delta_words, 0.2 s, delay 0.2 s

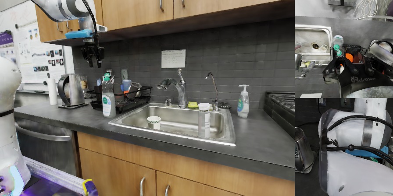R -285 -27 816, 2 99 17, -92 -5 40, 54. Camera 258, 0 19 98, 100 3 0

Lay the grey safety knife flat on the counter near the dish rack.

R left 19 down 2 away 69 tipaway 13 cw 6 tipright 3 close 4
